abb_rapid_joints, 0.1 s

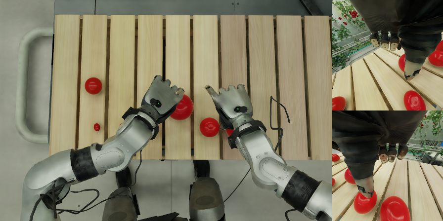R joints -13 -69 42 -29 -24 30 4, 259 -199 364, -2 1 -100, -98 -21 1, 81, tips -17 -58 136, -18 -163 131, 3 -89 86, 15 -87 85, 32 -94 83. L joints -60 23 -73 -4 55 27 -44, 287 -75 359, -2 2 -100, 70 -71 -3, 72, tips -6 61 136, -8 152 134, 9 88 86, 22 90 84, 38 96 78. Camera 183 -59 1105, 12 -2 -99, -14 -99 1
T_ROB_R: MoveAbsJ [-12.8,-69.2,42.1,-29.4,-23.7,29.8,4.0], vmax, fine, tool0;
T_ROB_R: g_MoveTo 81.3;
T_ROB_R: Set_thumb [-16.7,-58.1,135.8];
T_ROB_R: Set_index [-17.6,-162.6,130.9];
T_ROB_R: Set_middle [2.9,-88.7,86.1];
T_ROB_R: Set_ring [15.3,-87.1,85.0];
T_ROB_R: Set_little [32.5,-93.6,82.9];
T_ROB_L: MoveAbsJ [-60.0,23.4,-73.1,-4.5,54.8,27.4,-44.0], vmax, fine, tool0;
T_ROB_L: g_MoveTo 72.0;
T_ROB_L: Set_thumb [-6.2,60.5,136.4];
T_ROB_L: Set_index [-7.7,151.9,133.5];
T_ROB_L: Set_middle [8.6,87.8,86.3];
T_ROB_L: Set_ring [22.2,89.8,84.4];
T_ROB_L: Set_little [37.6,95.7,77.9];

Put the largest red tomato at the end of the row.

T_ROB_R: MoveAbsJ [-16.7,-65.7,45.4,-30.1,-27.2,31.6,7.1], vmax, fine, tool0;
T_ROB_R: g_MoveTo 85.0;
T_ROB_R: Set_thumb [-16.7,-58.2,135.8];
T_ROB_R: Set_index [-17.5,-162.3,131.1];
T_ROB_L: MoveAbsJ [-56.9,32.0,-70.3,-14.9,56.9,32.3,-47.7], vmax, fine, tool0;
T_ROB_L: g_MoveTo 75.1;
T_ROB_L: Set_thumb [-6.2,60.8,136.4];
T_ROB_L: Set_index [-7.6,151.6,133.7];
T_ROB_L: Set_ring [22.2,89.8,84.5];
